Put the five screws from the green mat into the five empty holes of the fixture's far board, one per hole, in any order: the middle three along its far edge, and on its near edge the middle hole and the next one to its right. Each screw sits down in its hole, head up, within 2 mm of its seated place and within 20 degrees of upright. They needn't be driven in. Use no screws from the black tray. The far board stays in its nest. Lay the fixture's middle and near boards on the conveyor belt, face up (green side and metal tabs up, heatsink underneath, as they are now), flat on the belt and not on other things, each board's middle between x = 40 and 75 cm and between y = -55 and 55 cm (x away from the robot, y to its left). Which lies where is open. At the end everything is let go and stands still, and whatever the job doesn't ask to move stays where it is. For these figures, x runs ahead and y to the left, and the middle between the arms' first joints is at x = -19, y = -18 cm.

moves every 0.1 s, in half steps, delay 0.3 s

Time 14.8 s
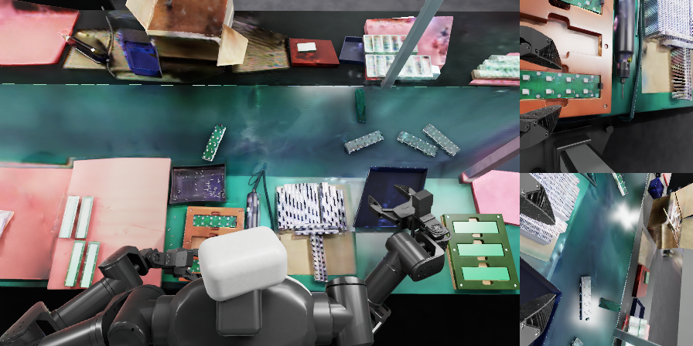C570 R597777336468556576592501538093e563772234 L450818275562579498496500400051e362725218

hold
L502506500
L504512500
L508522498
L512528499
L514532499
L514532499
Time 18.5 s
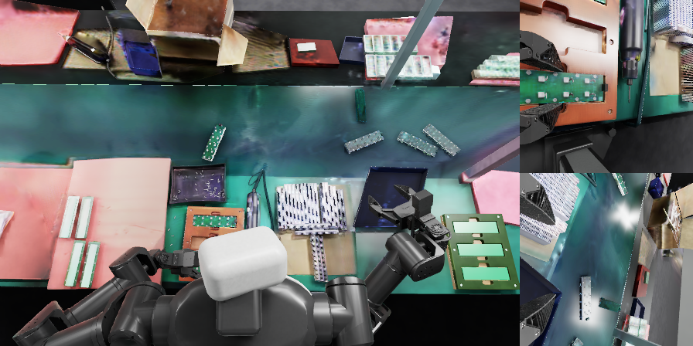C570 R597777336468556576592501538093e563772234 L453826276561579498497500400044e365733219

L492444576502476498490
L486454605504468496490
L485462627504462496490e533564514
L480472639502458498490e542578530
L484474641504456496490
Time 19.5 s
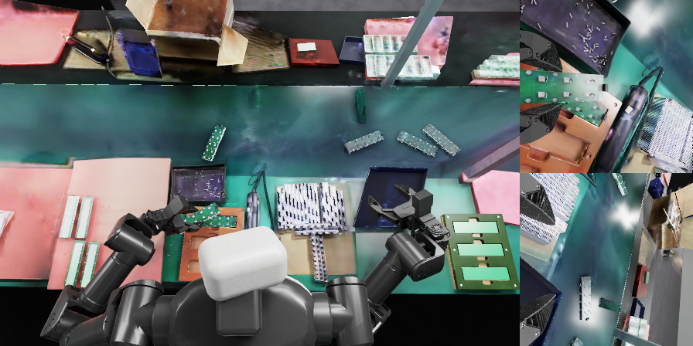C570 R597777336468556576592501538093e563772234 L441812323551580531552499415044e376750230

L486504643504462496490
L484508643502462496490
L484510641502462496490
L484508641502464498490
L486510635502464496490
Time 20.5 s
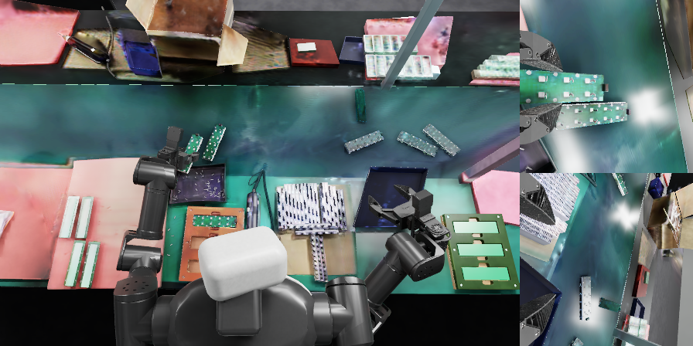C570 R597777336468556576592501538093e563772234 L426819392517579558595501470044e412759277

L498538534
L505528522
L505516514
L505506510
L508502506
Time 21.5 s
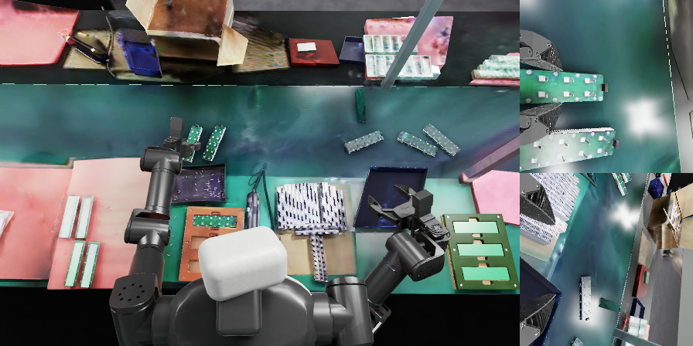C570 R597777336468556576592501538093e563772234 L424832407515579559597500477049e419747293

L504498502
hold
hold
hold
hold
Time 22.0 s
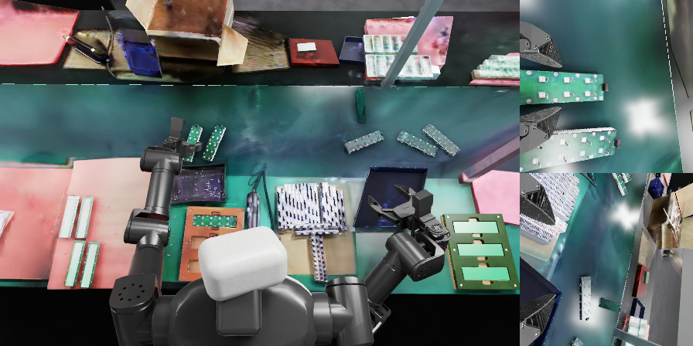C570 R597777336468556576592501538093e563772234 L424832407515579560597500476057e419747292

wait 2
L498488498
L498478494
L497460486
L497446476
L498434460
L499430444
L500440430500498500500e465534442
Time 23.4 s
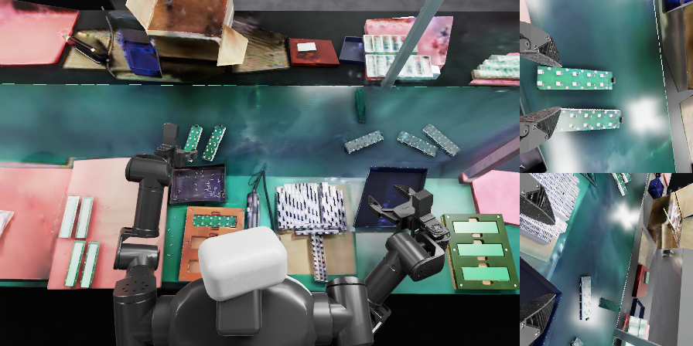C570 R597777336468556576592501538093e563772234 L423812388513580558597500477052e409759276

L498496470492480500494
L500498468490480497500
L478498463488474501500e470492498
L476496461488472501500e490498497
L481498451484466499500
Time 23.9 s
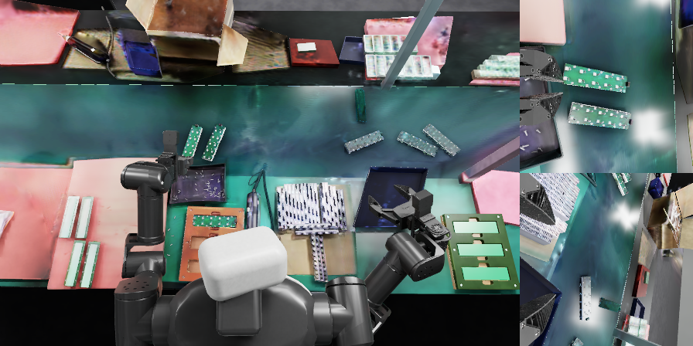C570 R597777336468556576592501538093e563772234 L425810378506583555600499490014e414763272

L483506441482462497500
L490514423478454491500
L493518413475448489500
L494520399471438482500
L472534354457426488500e213364446
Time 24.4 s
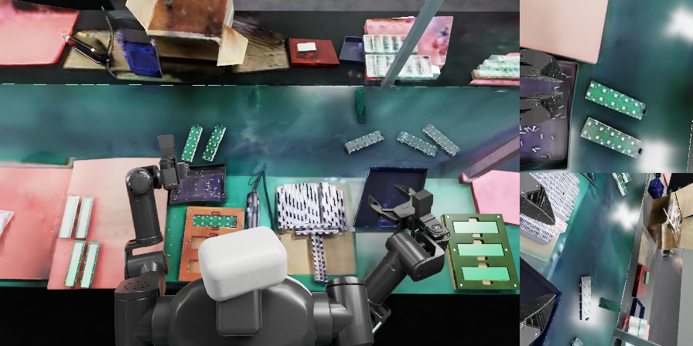C570 R597777336468556576592501538093e563772234 L419809366490589544598501519014e413763270

L471562298443410477500e247346442
L453586255434392470500e292360422
L439594234430382464500e331380403
L433594228432378460500e362394384
L440582250444386463500e388404382
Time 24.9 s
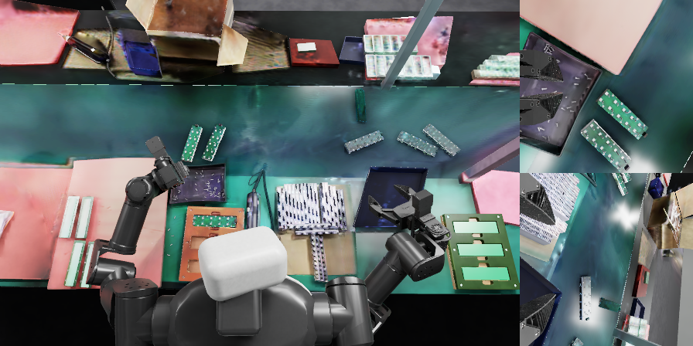C570 R597777336468556576592501538093e563772234 L422804358492593535585488551014e390755263

L448566285456398468500e412408389
L461554340471424474500e441426411
L472542398487454485500e468454434
L485534451494476492500
L493534476496486494500
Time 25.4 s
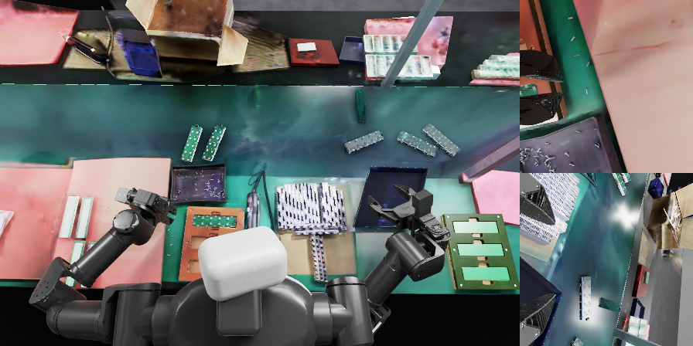C570 R597777336468556576592501538093e563772234 L414819316511599501524496597014e367739244

L494528492500492498500
L498522498
L500510502
L500504504
L498500506
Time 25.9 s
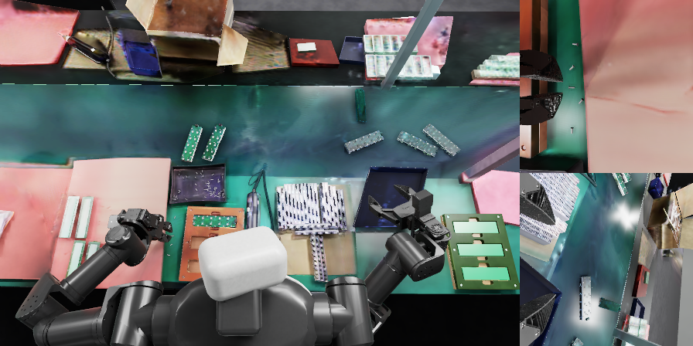C570 R597777336468556576592501538093e563772234 L411827305517598499506500600014e364734235

L498500506
L500500506
L500500506
L500500504
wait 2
L502506500
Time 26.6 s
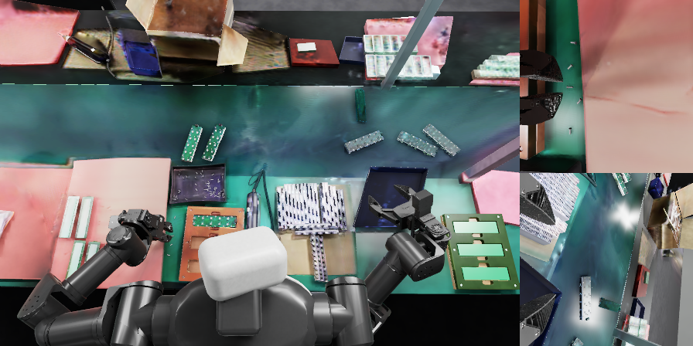C570 R597777336468556576592501538093e563772234 L411828306517598499506500600014e365735235

L502512500500502500500
L504520500500504500500
L506526500
L506524498
L506518498498502498500
L502510500
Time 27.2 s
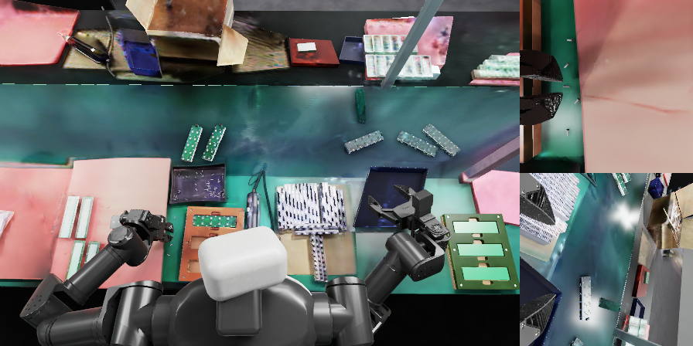C570 R597777336468556576592501538093e563772234 L411831306517599499507500600014e365737235

L500506500
hold
hold
hold
hold
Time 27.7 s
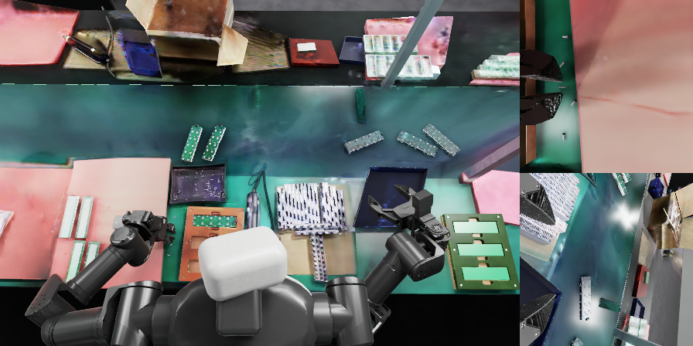C570 R597777336468556576592501538093e563772234 L412834306518598498508500600014e367739235

L502502500
L502504500
hold
L498504498
L498504496
L498504496
L498504496
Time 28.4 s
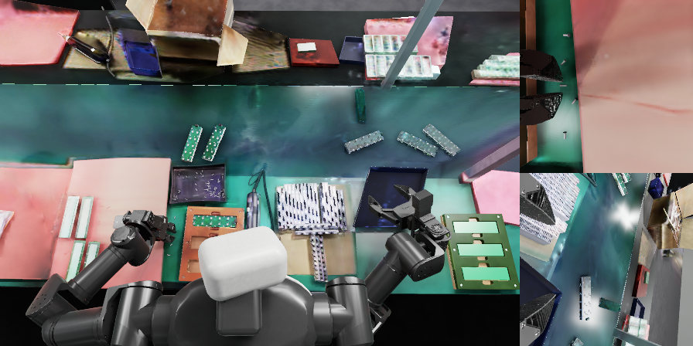C570 R597777336468556576592501538093e563772234 L412834306518598499508500600014e367739236

L498504496
L498504496
L498504496
L498504496
L498504496
L498504496
L498504496
L498504496
L498504496500500502495
L498504496500500502495
L498504496500500500495
L498504496500500500495
L498504496498498500495
L496504496498498500495
L496504496
L496504496
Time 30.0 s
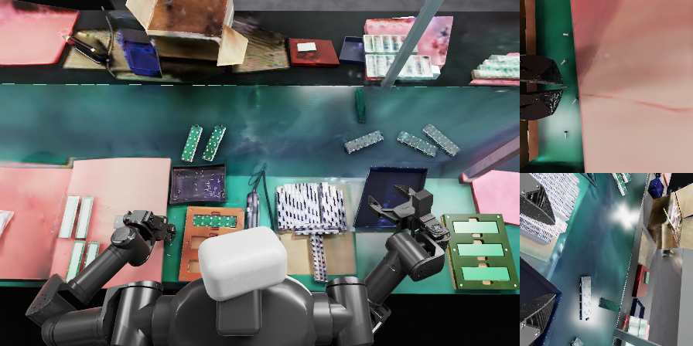C570 R597777336468556576592501538093e563772234 L413834306518598499509499600004e367739235

L496504496
L496504496500500502507
L496504496
L496504496
L496504496
L496504496
L496504496
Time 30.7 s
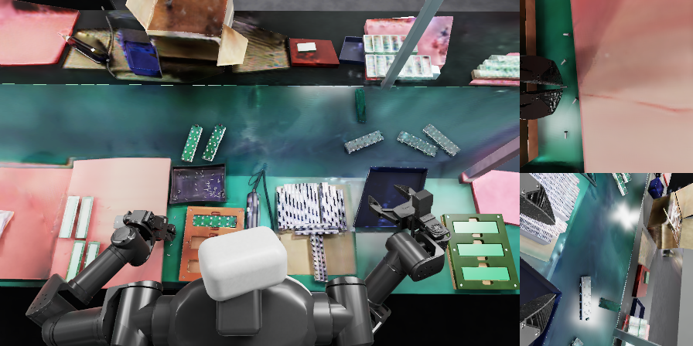C570 R597777336468556576592501538093e563772234 L413834306518598499509499600004e367739235

L496504496
L496504496
L496504496
L496504496
L496504496
L496504496
L496504496
L496498496
L496494496
L494480496
L496466500
L496452502500504500500
L498446502500508500500
L500446504502526504500
L504450502502540506500
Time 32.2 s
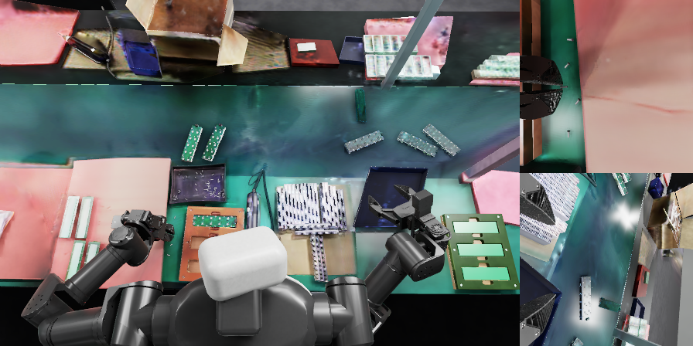C570 R597777336468556576592501538093e563772234 L412830306518598498509500600004e365736236

L508460506504556506500
L510470507506570508500
L508482506506574508500
L510486509506574508500
L510490509508572506500
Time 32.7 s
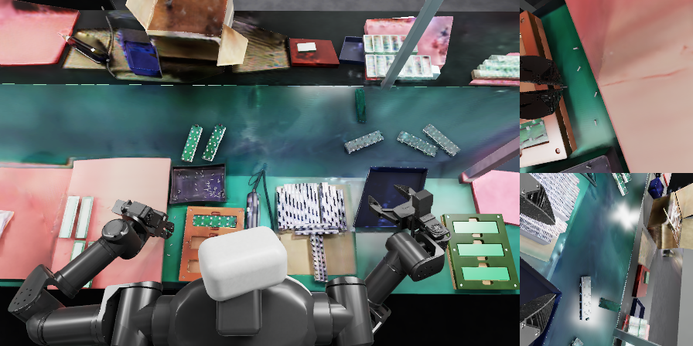C570 R597777336468556576592501538093e563772234 L414819305513599494543500590004e362729240

L514492509508574504500
L512494509508574504500
L513496511510572503500e508500538
L513496511510574501500e508496540
L512496509510574503500
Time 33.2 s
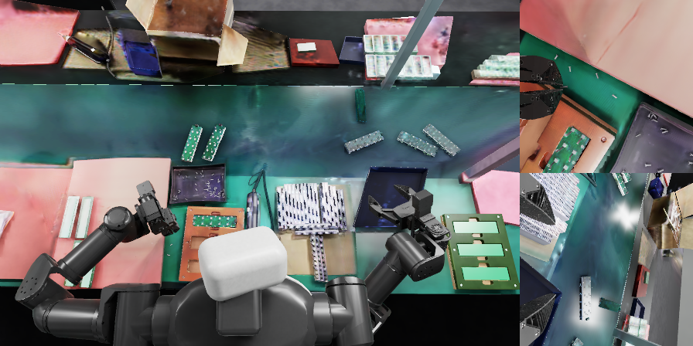C570 R597777336468556576592501538093e563772234 L417816306502600495592500540004e364731248

L513498511510572501500
L516500509510572497500
L514500509508566496500
L514498509508560496500
L513496511506550496500e507496522
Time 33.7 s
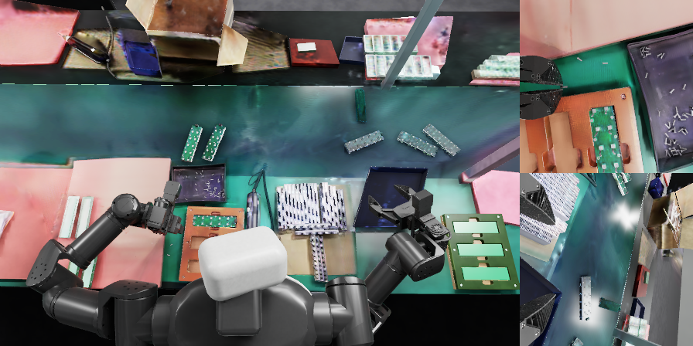C570 R597777336468556576592501538093e563772234 L420816307501600502596500472004e367733257

L514494509506540496500e501488518
L506496508506534498500
L506496502504532498500
L506496504504530498500
L506498502504530498500
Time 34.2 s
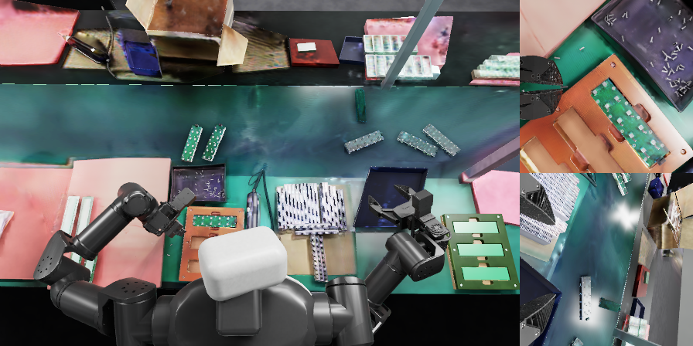C570 R597777336468556576592501538093e563772234 L423817308506600505572499431004e369734262

L508500500504532498500e482454507
L506500496502534498500e480448507
L502504496502536498500
L504508494502538496500
L507512490500540496500
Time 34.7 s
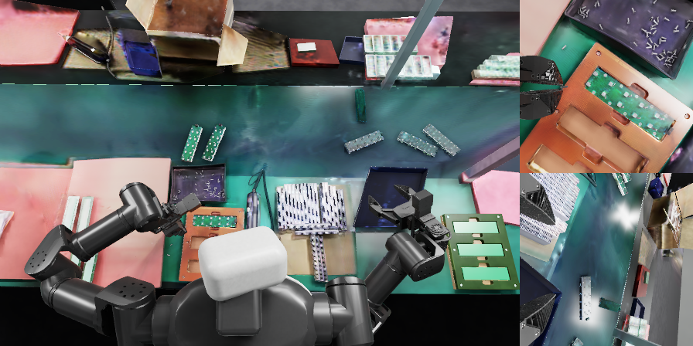C570 R597777336468556576592501538093e563772234 L425818309511599506550500414004e367727263

L504514492500540498500
L504514494500534498500
L502516492500526498500
L498518496500514498500
L496518498500506500500
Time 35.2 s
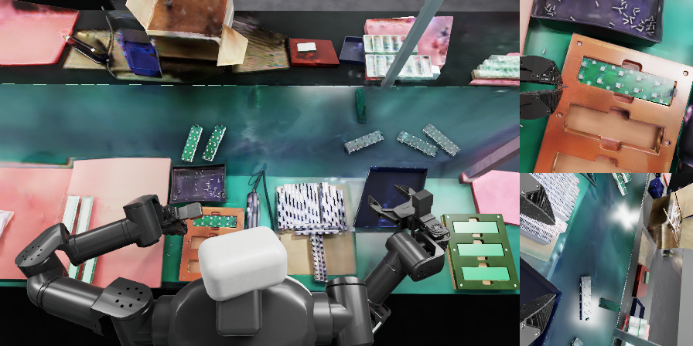C570 R597777336468556576592501538093e563772234 L427820310516599503517500402004e364720263

L496514502
L500514498
L502512498
L502510498
L502506500
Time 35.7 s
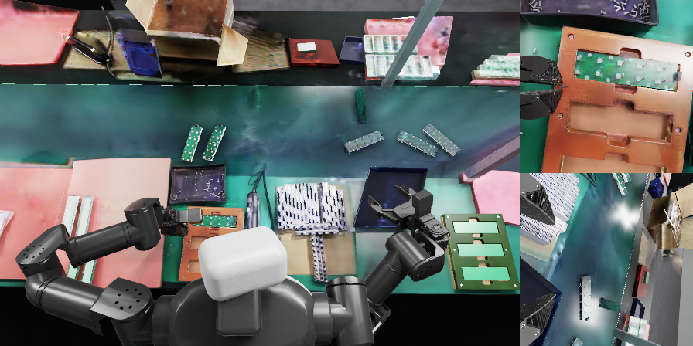C570 R597777336468556576592501538093e563772234 L427824309517599502508500400004e363719263

hold
L502502500500502500514
L500502500500502500511
L500502500500500500507
hold
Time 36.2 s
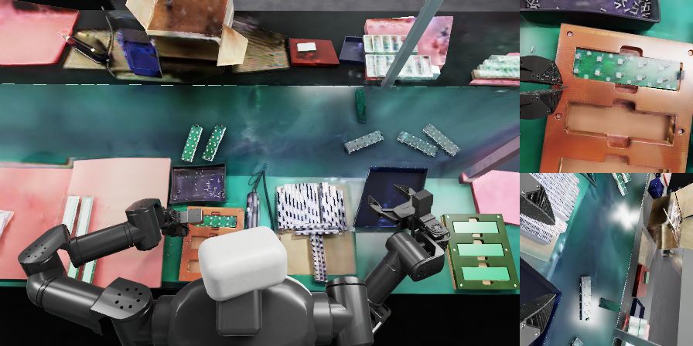C570 R597777336468556576592501538093e563772234 L427826309517599501507500400005e364720263

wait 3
L498500500
L498496500
L498492500500500494500
L500490500501500490500
L492492502501498482500
L494492502501498474500
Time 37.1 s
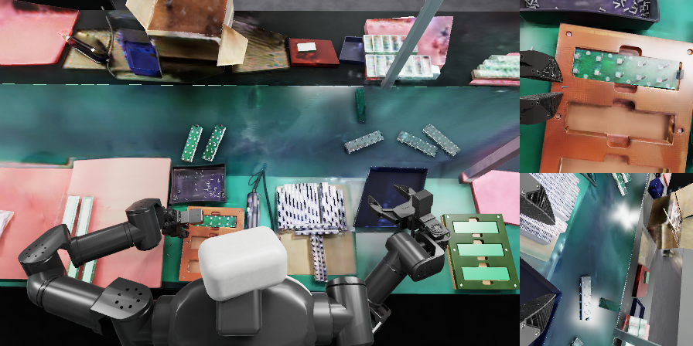C570 R597777336468556576592501538093e563772234 L428825309518598501507500400013e363720262

L482496501502498472500
L486500501504498466500
L484502499502496466500
L480504497500498466500
L484504497502500464500
